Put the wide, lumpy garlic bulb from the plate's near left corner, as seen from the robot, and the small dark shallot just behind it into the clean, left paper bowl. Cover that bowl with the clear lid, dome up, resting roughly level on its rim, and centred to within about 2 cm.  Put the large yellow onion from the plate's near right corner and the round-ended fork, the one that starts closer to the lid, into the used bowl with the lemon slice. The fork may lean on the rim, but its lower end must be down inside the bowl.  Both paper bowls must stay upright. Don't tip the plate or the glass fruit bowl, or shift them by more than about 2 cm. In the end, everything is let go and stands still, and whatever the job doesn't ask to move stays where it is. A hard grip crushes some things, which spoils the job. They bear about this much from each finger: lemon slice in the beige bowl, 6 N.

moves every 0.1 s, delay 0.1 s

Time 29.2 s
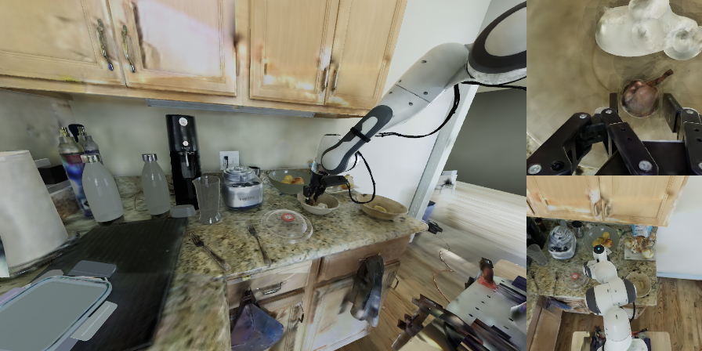C518 R564593425492599514409499458048e623458340

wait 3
R500486500
R500472500
R497454496
R495442492
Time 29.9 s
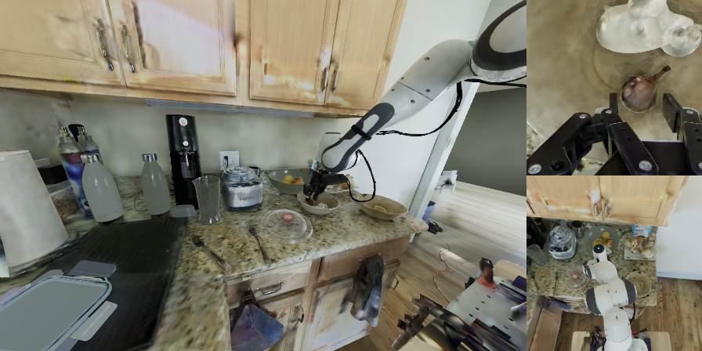C518 R564590425492599515409499458048e624457338

R483448477500500500475
R473460463501501500475
R460480447501502500478
R452495437501503499488
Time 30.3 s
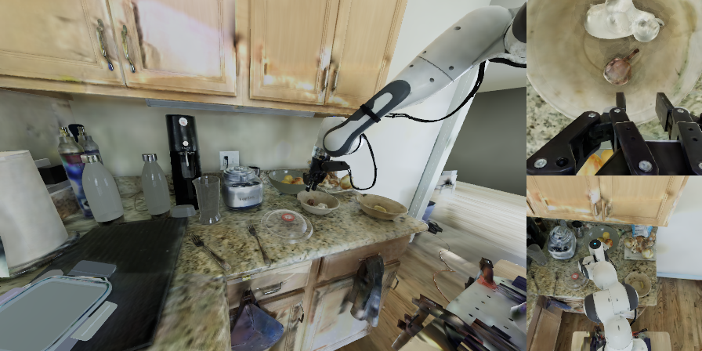C518 R559574420490598515410498457031e626450331

R449504433501503498500
R449506435502504498500
R449505438503504499500
R449503441503504499500
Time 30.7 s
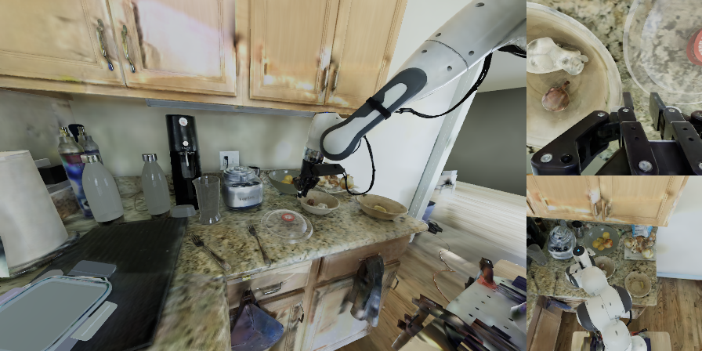C518 R542574400491599514409498458023e623448323

R448502442503504500500
R447502442503504500500
R446503443504504499500
R444504444504504499500
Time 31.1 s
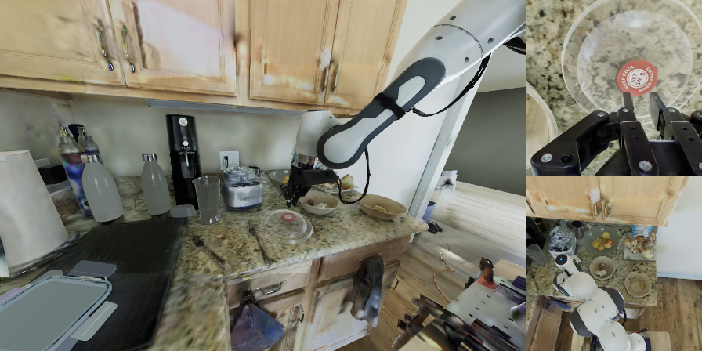C518 R527575379491598515409497460023e618448318

R444506448503504499500
R444508452503504499500
R449509461503504499500
R453510468503504498500
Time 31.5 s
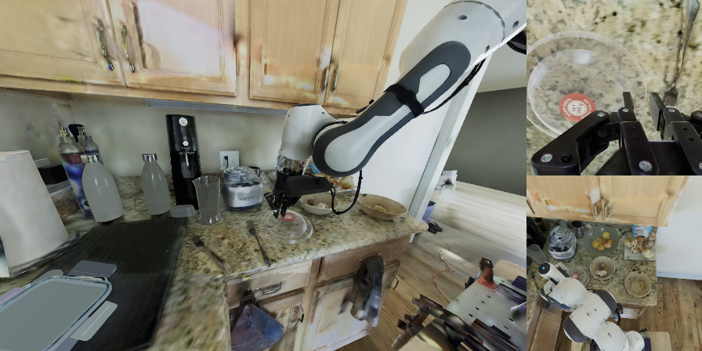C518 R512574360491598516408498461023e613450313

R460510477503503498500
R465509483504503499500
R474509494504503499500
R482508501503503499500
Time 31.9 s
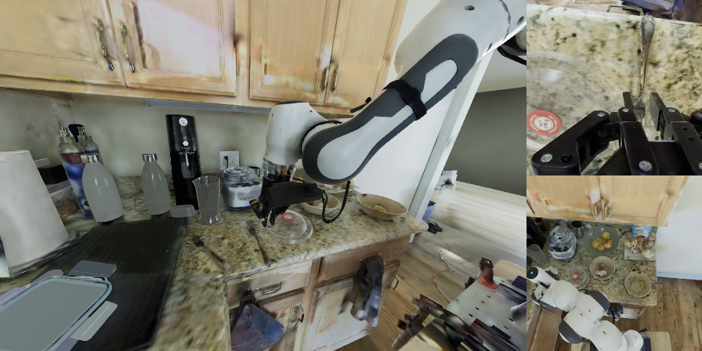C518 R503575350492598516407498462023e608452311

R487507506503502499500
R490506507503502499500
R491506507503502499500
R491506507503502499500
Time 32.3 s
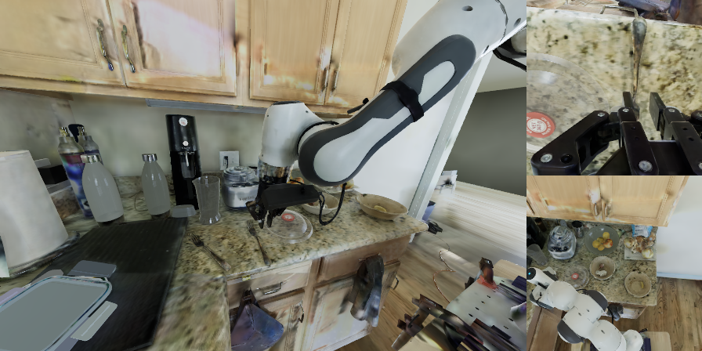C518 R501575350492598517407499463023e606454310

R492506506
R494505504
R496503502
hold
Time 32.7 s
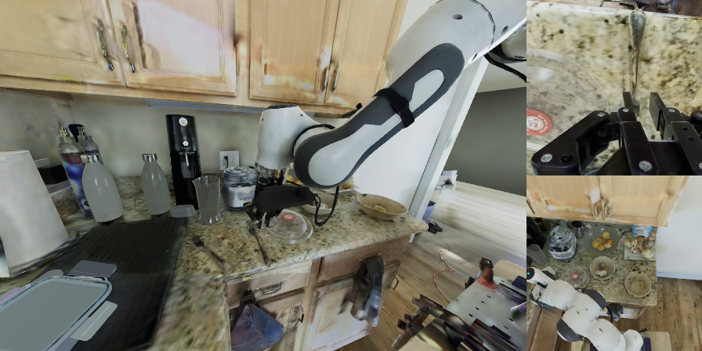C518 R499577351493598519407500464023e604455311

hold
R502498499
R502498499
R503498499
